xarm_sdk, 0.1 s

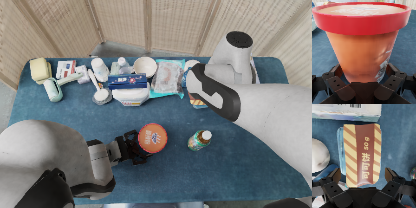R 586 -227 130, 0 0 -100, -99 -13 0, 85. L 376 17 22, 32 -85 -43, -94 -35 0, 85. Camera 255 -1 841, 35 -2 -94, 0 -100 2
right.set_servo_cartesian([585.5, -227.1, 129.5, -179.8, 0.1, -82.3])
right.set_gripper_position(846)
left.set_servo_cartesian([376.2, 17.4, 21.7, -179.9, -64.6, -69.6])
left.set_gripper_position(849)

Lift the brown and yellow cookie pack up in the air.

right.set_servo_cartesian([586.7, -227.1, 116.1, -179.8, 0.1, -82.7])
right.set_gripper_position(850)
left.set_servo_cartesian([376.0, 17.1, 21.6, -180.7, -64.6, -69.0])
left.set_gripper_position(850)
